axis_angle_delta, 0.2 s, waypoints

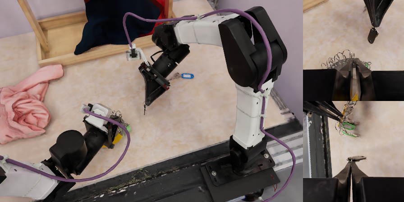R 257 -97 93, -29 81 -51, 79 -10 -61, 1. L 222 11 89, 68 -72 -15, -73 -69 0, 6. Camera -118 3 724, 50 -15 -85, -30 -95 -1

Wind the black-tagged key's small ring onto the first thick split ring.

right position: -1.0 3.2 1.0; rotation: 0.60 0.73 -0.33 14.8; gripper: 0.0
left position: -0.1 -0.1 0.3; rotation: -0.72 -0.44 -0.53 0.8; gripper: 0.0
